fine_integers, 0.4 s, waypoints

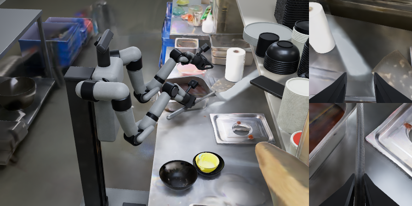R 457 168 150, 46 57 -69, 78 -62 1, 13. L 548 444 242, 83 33 -44, 37 -93 -1, 37. Base. Camera 429 -1488 1276, -9 82 -56, 99 11 0
45747,16759,15035,-23482,-11430,-10231,1259,54840,44385,24177,-24632,-4636,-15275,3679,0,0,0

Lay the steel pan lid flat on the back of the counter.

40262,28432,14970,-20996,-14266,-9073,0,48489,55905,25123,-23571,-5458,-15710,3772,-16,16,6
